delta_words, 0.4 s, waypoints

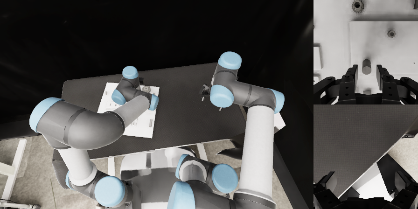R 251 779 469, 1 100 -1, 80 -1 -60, 85. L -146 1005 620, 0 100 0, 99 0 -13, 29. Camera 1085, -2 86 51, 100 2 0

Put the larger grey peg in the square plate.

L left 1 down 23 near 1 tipaway 0 close 1
